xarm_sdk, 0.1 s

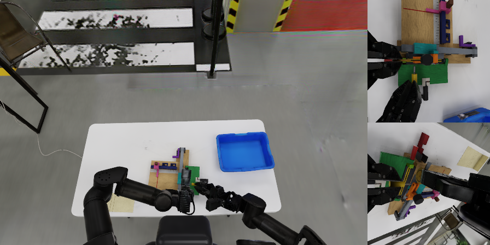R 353 -73 105, 47 71 -52, 79 -6 61, 12. L 321 -7 121, 36 2 -93, -5 -100 -4, 4. Camera 55 -30 1339, 49 2 -87, 1 -100 -2
right.set_servo_cartesian([353.2, -72.7, 104.9, 130.5, -36.3, 120.1])
right.set_gripper_position(99)
left.set_servo_cartesian([320.8, -7.3, 121.4, -177.4, -21.2, -4.1])
left.set_gripper_position(37)

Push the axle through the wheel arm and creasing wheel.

right.set_servo_cartesian([355.4, -71.3, 103.9, 130.3, -36.3, 119.9])
right.set_gripper_position(0)
left.set_servo_cartesian([319.8, -6.6, 120.3, -177.4, -21.2, -4.2])
left.set_gripper_position(0)
